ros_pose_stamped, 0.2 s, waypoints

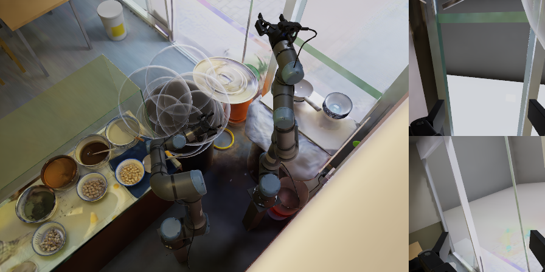R 414 -360 1088, 97 -23 1, -22 -95 -21, 87. L 458 -183 346, 8 -98 16, 100 8 2, 88. Camera -423 294 1993, 43 -19 -88, -40 -91 0
right_pose: {position: {x: 0.4140, y: -0.3601, z: 1.0880}, orientation: {x: 0.685, y: -0.156, z: 0.712, w: 0.008}}
right_gripper: {position: 0.0873}
left_pose: {position: {x: 0.4577, y: -0.1830, z: 0.3459}, orientation: {x: 0.444, y: 0.472, z: -0.511, w: 0.564}}
left_gripper: {position: 0.0876}

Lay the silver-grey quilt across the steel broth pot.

right_pose: {position: {x: 0.4141, y: -0.3600, z: 1.0880}, orientation: {x: 0.685, y: -0.156, z: 0.711, w: 0.008}}
left_pose: {position: {x: 0.4575, y: -0.1903, z: 0.3387}, orientation: {x: 0.430, y: 0.482, z: -0.523, w: 0.556}}
